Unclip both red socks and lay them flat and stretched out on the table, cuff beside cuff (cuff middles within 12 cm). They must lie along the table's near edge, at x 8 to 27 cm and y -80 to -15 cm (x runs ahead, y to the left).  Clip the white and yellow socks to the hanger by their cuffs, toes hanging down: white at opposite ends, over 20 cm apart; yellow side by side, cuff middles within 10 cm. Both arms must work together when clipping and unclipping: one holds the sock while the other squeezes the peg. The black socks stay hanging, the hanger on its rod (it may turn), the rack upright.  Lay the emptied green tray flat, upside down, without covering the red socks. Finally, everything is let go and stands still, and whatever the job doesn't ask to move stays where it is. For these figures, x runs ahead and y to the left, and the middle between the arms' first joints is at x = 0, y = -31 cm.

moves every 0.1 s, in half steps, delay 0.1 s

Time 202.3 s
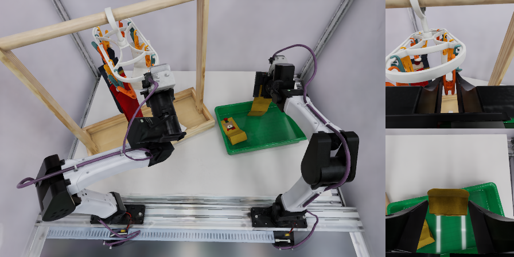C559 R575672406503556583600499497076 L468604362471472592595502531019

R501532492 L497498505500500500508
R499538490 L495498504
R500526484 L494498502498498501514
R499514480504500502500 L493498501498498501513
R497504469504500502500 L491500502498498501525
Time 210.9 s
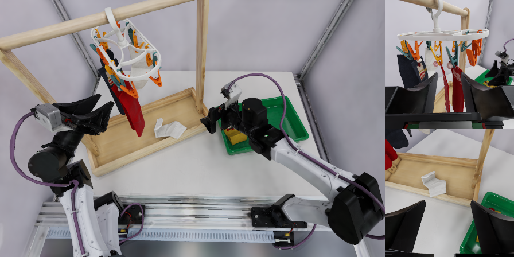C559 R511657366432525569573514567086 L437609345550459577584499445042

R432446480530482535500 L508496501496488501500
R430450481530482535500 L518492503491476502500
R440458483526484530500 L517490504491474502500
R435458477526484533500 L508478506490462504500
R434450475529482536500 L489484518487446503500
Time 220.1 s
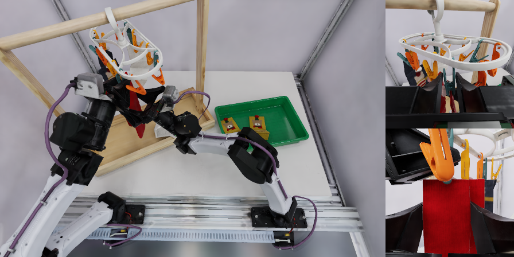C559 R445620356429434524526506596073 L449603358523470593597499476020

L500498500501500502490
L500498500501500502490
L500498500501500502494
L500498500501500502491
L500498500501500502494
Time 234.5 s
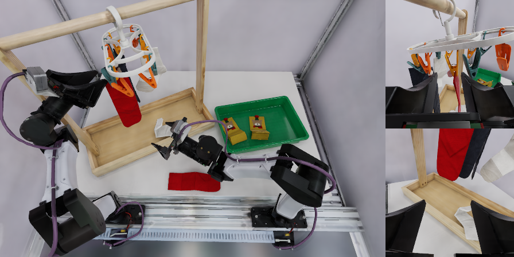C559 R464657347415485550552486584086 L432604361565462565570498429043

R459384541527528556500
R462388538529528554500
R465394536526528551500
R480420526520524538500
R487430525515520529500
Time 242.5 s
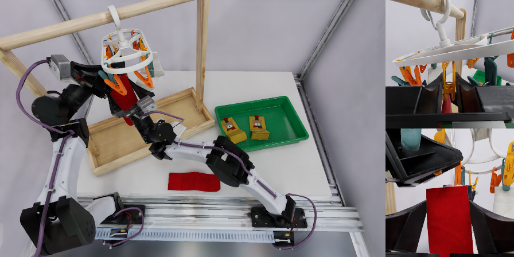C559 R438620369457429556576505565076 L443602369567462564569498428018

R502492499
R502492499
R502492499 L498504501
R503492500 L498506504
R503494500 L498506504
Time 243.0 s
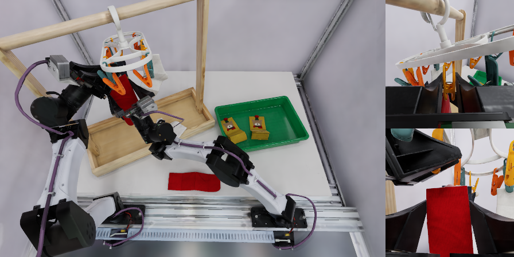C559 R438620369457429556576505565076 L443602368566462564569498428018

L498506504
L498506504
R497506500 L498506504
R496506501 L498506504
R496506501 L498506504
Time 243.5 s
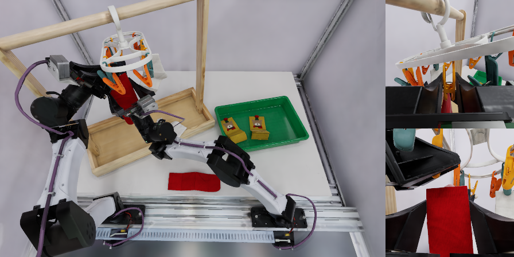C559 R439618368457429556576506565076 L443601368566462565569498428018

R497506503 L500506503
R497506503 L500506503
R497506503 L500506503
R497506500 L500506503
R498504501 L500506500
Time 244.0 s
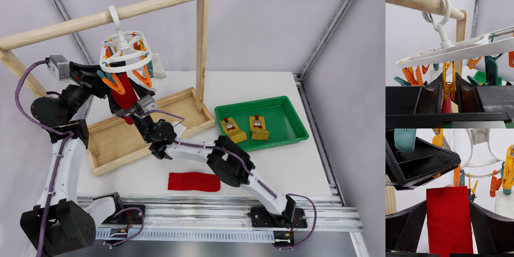C559 R438619368457429556576506565076 L443602368566462565570498428018

R498504501 L500506500
R498504501 L500504500
R497504500
hold
hold
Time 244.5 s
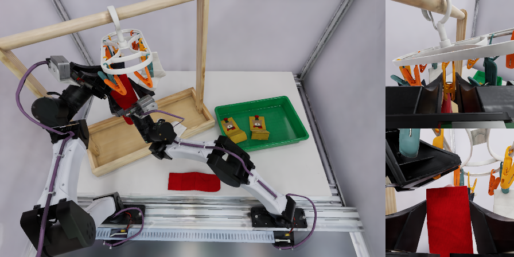C559 R438619368457429556576505565076 L443602369565462565570498428018

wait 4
R506518495498498494500
R512534487496496490500
R526548469490496479500
R543534452487494479500
R564506439487494482500
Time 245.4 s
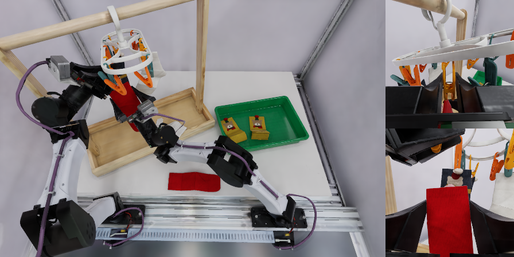C559 R439631368448439560576500565076 L443602369565462565570497428018

R571488433485492486500
R559486443486492491500
R560502453484490490500
R561522460481488487500
R564538461478486484500
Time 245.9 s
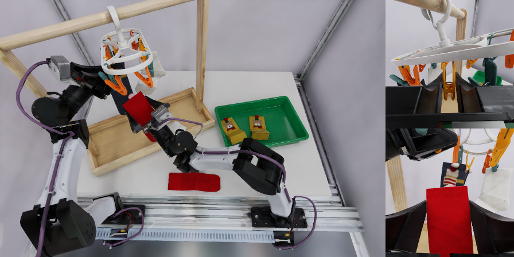C559 R453633357438453563573495568076 L443602369566462565570498428018

R570530458478484484500
R571520457481482487500
R573520455481482487500
R575526461480482486500
R575534467478484484500
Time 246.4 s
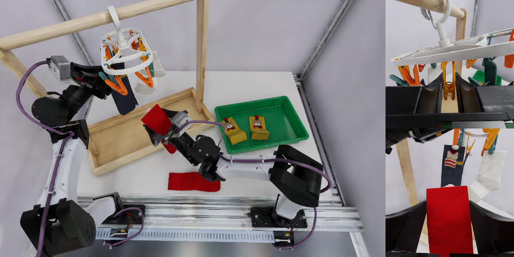C559 R468637348428467561566495575076 L443603368566462565569498428018

R572540470478484484500
R573542471478486484500
R573548471480486483500
R573550474480488483500
R573550477480488483500
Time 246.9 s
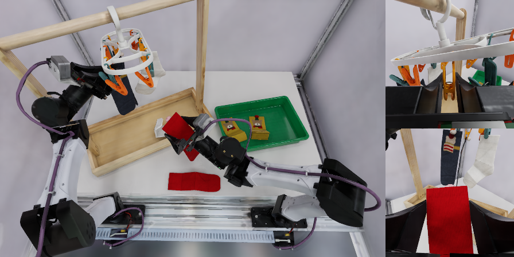C559 R484642342421481559561496579076 L443603368566462565569498428018

R575550480483488483500
R571552481483488483500
R572556480483488483500
R571556478481488482500
R569558479481488482500
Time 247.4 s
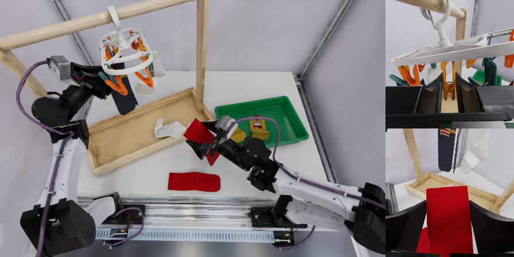C559 R499646340418490557557495582076 L443603368566462565569498428018

R571558478481488482500
R571562475479488481500
R566564475479488481500
R567564476480486480500
R567566476480486480500
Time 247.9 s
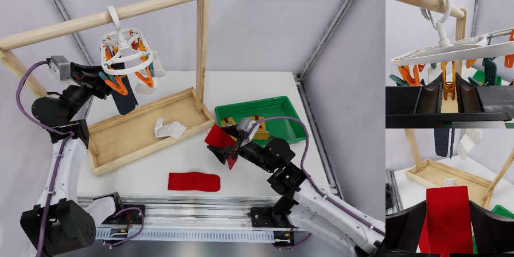C559 R515651337417500555555496583076 L443603368566462565569498428018

R555564481481486482500
R555564478481486482500
R557562477481486482500
R552556481484488485500
R555552481485488486500
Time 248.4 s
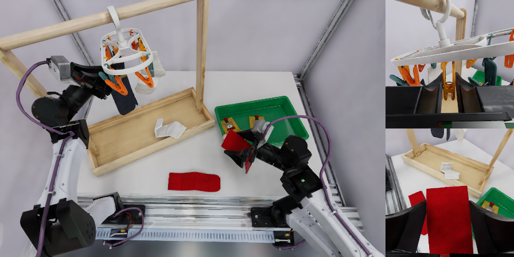C559 R530658336417512555555497584076 L443603368566462565569498428018

R557550480485486486500
R544540483488488489500
R545536485488488489500
R542528485491484489500
R503528492492474488500
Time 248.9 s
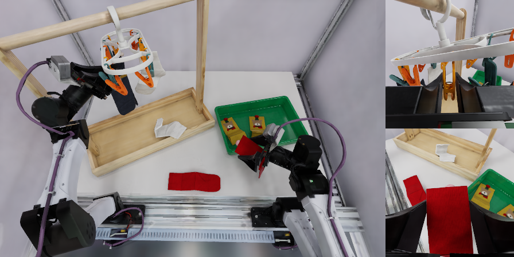C559 R542666334419523554555498584076 L443603368566462565569498428018

R460532497492468488500
R441524490495466494500
R435520501499470493500
R442518524503480492500
R440516528505482490500
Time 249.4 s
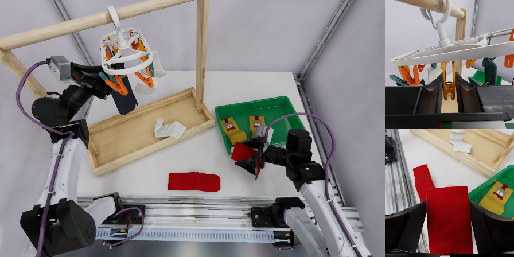C559 R536673332412531537539502592076 L443603368566462565569498428018

R431520533502482490500
R430518542504488489500
R430508545508488491500
R423506546511486491500
R421510550511488491500
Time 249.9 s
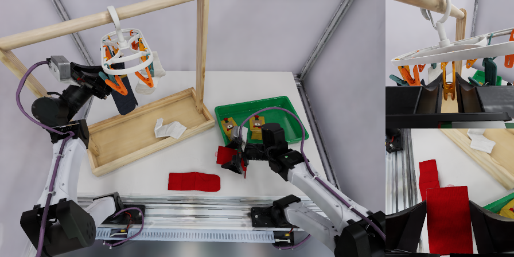C559 R522682333411541518522504597076 L443602368566462565569498428018

R427510545509490492500
R425518542508492491500
R423522540508492488500
R429522538508494488500
R427530535508494485500
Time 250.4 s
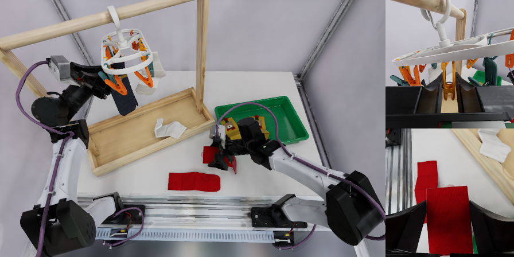C559 R509687335413549509513504599076 L443602368566462565569498428018

R425536533507496483500
R431532531508496485500
R426536530507498486500
R427540529507500486500
R437530528508502491500
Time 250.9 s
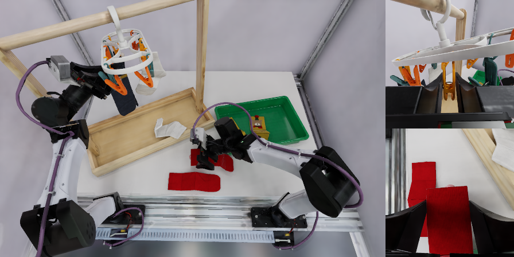C559 R497696337420560503507503600076 L443602368566462565569498428018

R432534525508502491500
R434532525506506492500
R437526525506506495500
R443528523505506493500
R453526522503508495500
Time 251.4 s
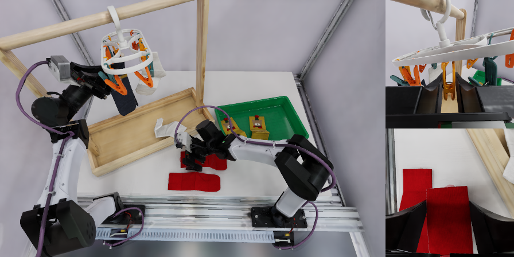C559 R488703337425566502505502600076 L443602368566462565569498428018

R453522522503506495500
R460520518502506496500
R465518515502506496500
R471518512502506496500
R472520511500506494500
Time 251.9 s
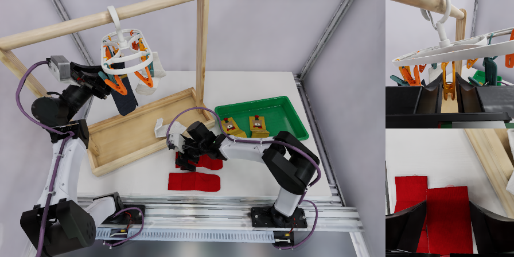C559 R482707339428569504506500600076 L443602368566462565569498428018

R474522510500504494500
R474522510499504496500
R475522508498504494500
R480520507499504496500
R484516506499504496500
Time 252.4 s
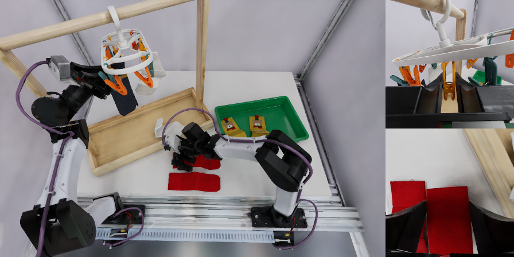C559 R479709340430571504505499600076 L443602368566462565569498428018

R488512505
R488510505
R487510506
R487510506
R488508505
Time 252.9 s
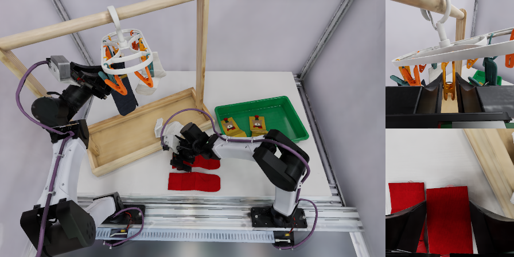C559 R478710340431572505506500600076 L443602368566462565569498428018

R494506502
R497500503
R497498503
R497498503
R497496503
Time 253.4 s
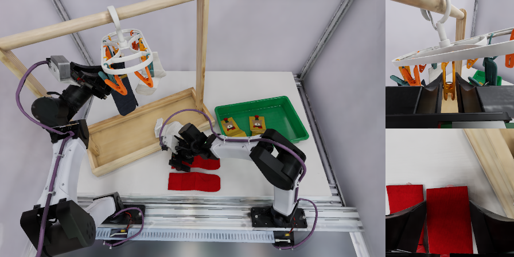C559 R478711340431572505507500600076 L443602368566462565569498428018

R497496503
R497498503
R497498503
R497498503
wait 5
R496504498500504500500
R493508495500508500500
R493508495500508500514
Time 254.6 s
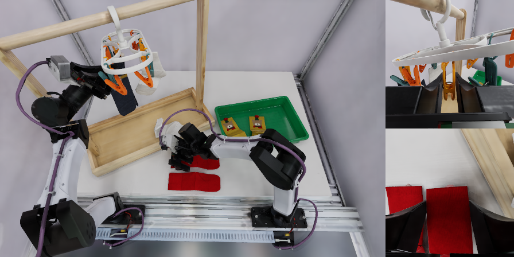C559 R477711340431572506508500600076 L443602368566462565569498428018

R496508495500506500509
R503508497499504498508
R507510499
R509510498
R509510498
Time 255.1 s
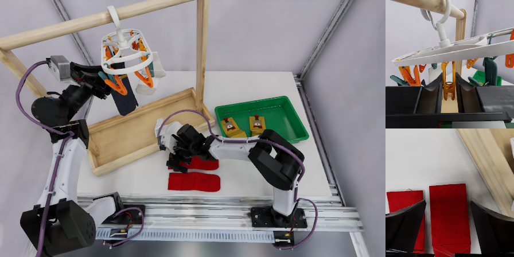C559 R476711340430571507509499600085 L443602368566462565569498428018

R513486497 L501504502
R517464496 L503506503
R529450491498502494500 L504508505
R539432487499500493500 L502510506
R555432478499496487500 L504512507
